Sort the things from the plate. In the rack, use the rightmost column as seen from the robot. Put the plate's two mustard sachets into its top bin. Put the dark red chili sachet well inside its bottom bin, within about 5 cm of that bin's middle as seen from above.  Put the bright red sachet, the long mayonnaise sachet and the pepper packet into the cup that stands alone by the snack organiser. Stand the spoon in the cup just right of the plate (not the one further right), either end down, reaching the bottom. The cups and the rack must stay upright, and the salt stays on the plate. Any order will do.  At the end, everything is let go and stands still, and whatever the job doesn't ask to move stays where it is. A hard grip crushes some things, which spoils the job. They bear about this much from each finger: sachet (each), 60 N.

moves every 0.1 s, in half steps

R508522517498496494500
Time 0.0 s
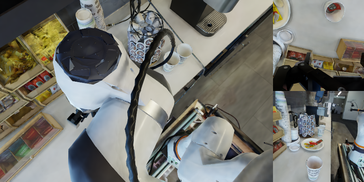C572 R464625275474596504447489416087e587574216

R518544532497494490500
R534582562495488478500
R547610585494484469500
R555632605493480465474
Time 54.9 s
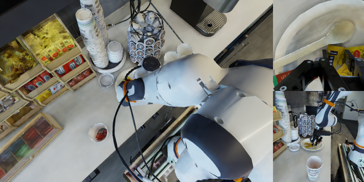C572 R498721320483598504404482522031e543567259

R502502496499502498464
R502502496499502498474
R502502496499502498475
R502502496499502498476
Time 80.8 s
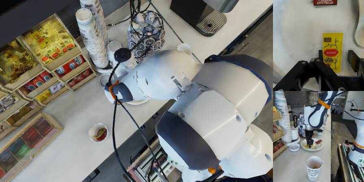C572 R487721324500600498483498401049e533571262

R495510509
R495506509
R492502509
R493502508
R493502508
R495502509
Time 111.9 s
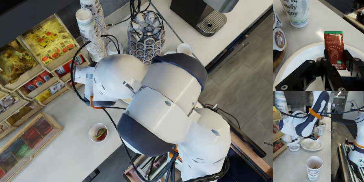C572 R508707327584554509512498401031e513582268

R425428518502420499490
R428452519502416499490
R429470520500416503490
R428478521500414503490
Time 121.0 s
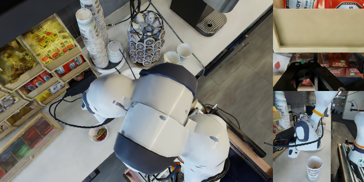C572 R419699339442528576580501561064e511581261

R538488455474500477500
R545484447470500472500
R548480444466498470500
R554472437468498472500
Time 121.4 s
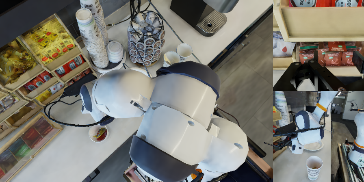C572 R425699330447548569580501560064e519576259

R561464432470498472500
R564460432477498477500
R564456432482498481500
R555462447489498486500
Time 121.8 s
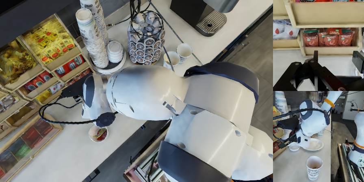C572 R432694321452563562580502560064e529570256

R546470458493498488500
R532482480498498491500
R519492495501498494500
R511498504
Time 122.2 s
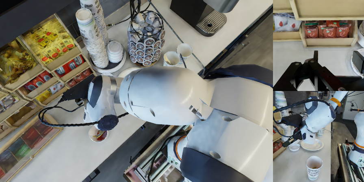C572 R437690314454567558580502560064e538567253

R505500509
R503500510505498496500
R500500510505498496500
R500500510
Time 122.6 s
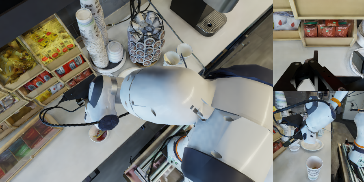C572 R438690315455567558579501561064e538567253

R499500508
R498500507
R497500505
R495500504
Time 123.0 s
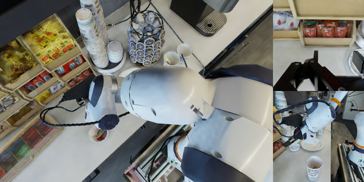C572 R438690315455567559579500561064e538567253

R495500504
R495500504
R497500502
R497500502
hold
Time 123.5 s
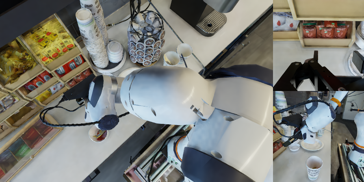C572 R438690315455567559579500561064e538567253

hold
hold
hold
hold
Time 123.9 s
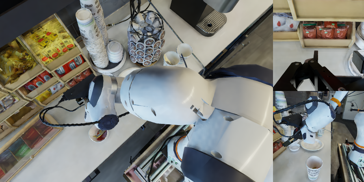C572 R437690316455567559579500561064e538567253

hold
hold
hold
hold
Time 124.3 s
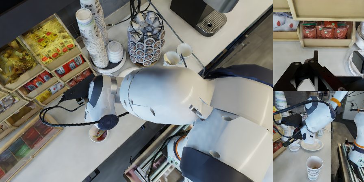C572 R437690316455567559579499561064e538567253

hold
hold
hold
hold
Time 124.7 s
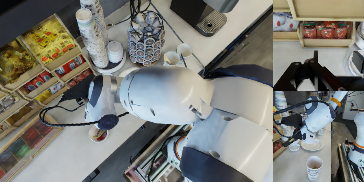C572 R437690316455567559579499561064e538567253

done
